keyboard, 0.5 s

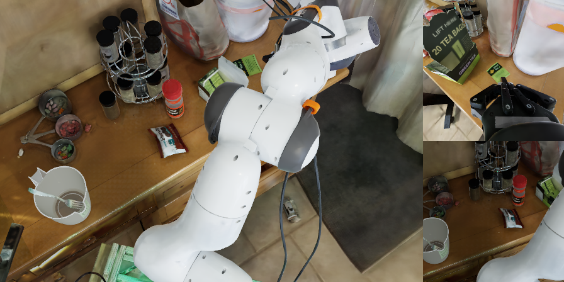R 159 1321 856, -65 72 24, 35 0 93, 0. Camera 1384, 0 91 42, 100 0 0

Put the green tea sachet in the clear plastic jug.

> a27 f32 w10
